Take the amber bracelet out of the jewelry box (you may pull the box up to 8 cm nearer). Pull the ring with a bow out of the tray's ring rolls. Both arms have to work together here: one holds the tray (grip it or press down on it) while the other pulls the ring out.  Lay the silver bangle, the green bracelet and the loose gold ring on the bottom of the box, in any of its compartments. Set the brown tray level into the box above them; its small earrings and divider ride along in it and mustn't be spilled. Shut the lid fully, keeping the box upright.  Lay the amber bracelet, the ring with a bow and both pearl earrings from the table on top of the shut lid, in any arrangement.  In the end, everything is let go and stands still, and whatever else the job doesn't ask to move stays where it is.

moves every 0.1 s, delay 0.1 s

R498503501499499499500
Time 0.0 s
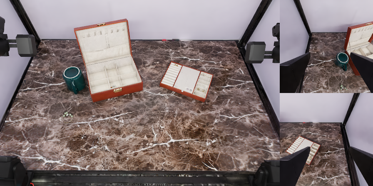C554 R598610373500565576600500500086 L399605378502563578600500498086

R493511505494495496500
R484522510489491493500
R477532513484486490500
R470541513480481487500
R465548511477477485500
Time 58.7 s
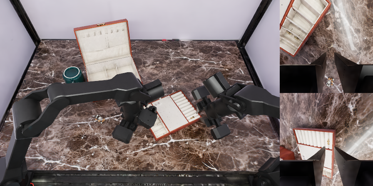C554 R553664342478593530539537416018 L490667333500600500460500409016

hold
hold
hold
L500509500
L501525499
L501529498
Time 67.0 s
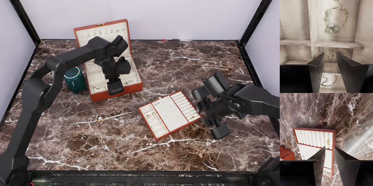C554 R553664342478593530539537416018 L469675389507599510529507405025

hold
L500494500
L500488500501500499500
L500485500
L500486500
L499486500501500499500
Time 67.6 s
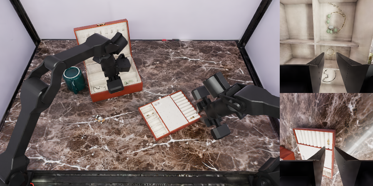C554 R553664342478593530539536416018 L469670389508599511529508405025

L500485500
L500485500502500499500
L500484500
L500484500
L500487500501500499500
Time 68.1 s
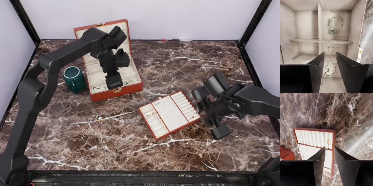C554 R553664342478593530539536416018 L469663389510599513530510405025

L499488500
L499486500501500499500
L500484500502500499500
L500486500
L500492499
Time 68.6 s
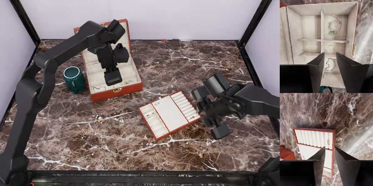C554 R553664342478593530539536416018 L469656389511598515530511405025

L500497500
hold
hold
hold
hold
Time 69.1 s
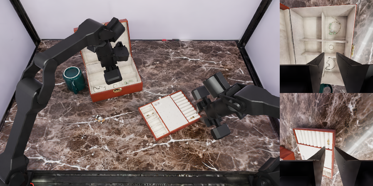C554 R553664342478593530539536416018 L470656389511598515530511405025

L504502496
L517504488501499501500
L534509475502497503500
L548512462504495504500
L555514451505495503500
L558515442506495502500
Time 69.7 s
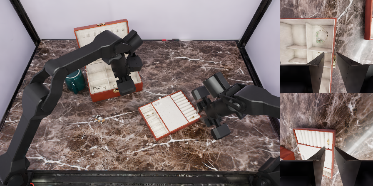C554 R553664342478593530539536416018 L484660377506598519533516407025

L556514436508494501500
L551513433509495500500
L543512434509496499500
L533510441508496498500
L523508454506497497500
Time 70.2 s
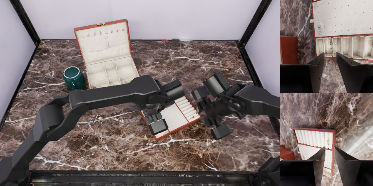C554 R553664342478593530539536416018 L508666345503594534539530413025

L512505472504498498500
L504501490
hold
hold
hold
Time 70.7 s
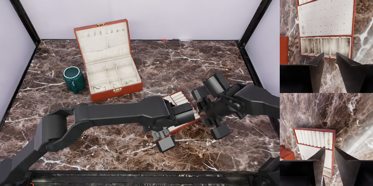C554 R553664342478593530539536416018 L512668335504592539542534416025

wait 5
R499502502497500497494 L505502503500500500491
R498503503493500494494 L510503506500500500491
R499502502494500495500 L509502504
R498503503492500494500 L505504503
R497505504489500491500 L504506503
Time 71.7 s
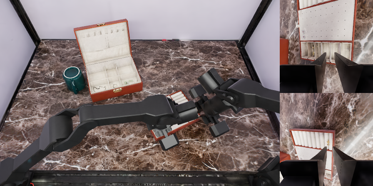C554 R553665343483596522541527413012 L515669337504592539542534416017

R496505506487500490500 L503508504
R496505505487500490500 L502508504
R497505503490499492500 L501510503
R498505502492499494500 L501509503
R499508501496500497500 L500509503
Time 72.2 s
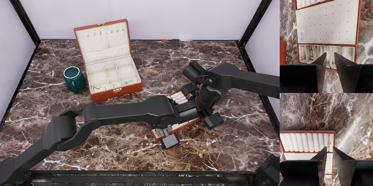C554 R551667345498600502544503410012 L516672338504592539542534416016

R499510501 L500509503
R500511501 L500509503
R501511500 L500509503
R501512500 L500509503
R500512500 L500509503
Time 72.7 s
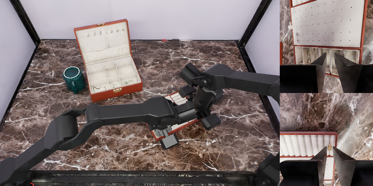C554 R551673345500600500544500410012 L517676340504592539542534416016

R500507500 L500506502
R500502499 L500504501
R501502500499500499488 L500503500500500500484
R501502500499500499488 L500504500500500500484
R500503500 L500503500
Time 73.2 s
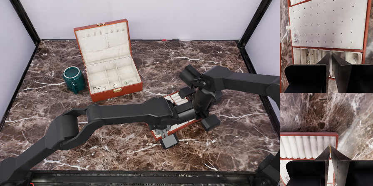C554 R551674345500600500544500410000 L517677341505592540542534416001

R501503499 L499502500
R501502499
R501502499
R501498500
R501494499
R501491499
R500490500
R500490500
